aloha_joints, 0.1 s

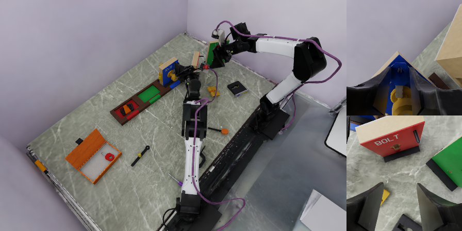R joints -14 78 51 -18 -23 -15, 356 -332 137, 74 22 -64, 22 -97 -7, 57. L joints -53 157 107 66 -18 53, 480 -197 127, 80 -53 28, -21 -68 -70, 32. Camera -47 446 939, 36 -41 -84, -75 -67 0
[-0.931, 2.740, 1.873, 1.158, -0.318, 0.929, 0.35, -0.245, 1.353, 0.884, -0.315, -0.398, -0.270, 0.63]

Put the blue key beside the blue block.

[-0.938, 2.736, 1.866, 1.172, -0.334, 0.934, 0.00, -0.245, 1.353, 0.884, -0.315, -0.398, -0.270, 0.63]
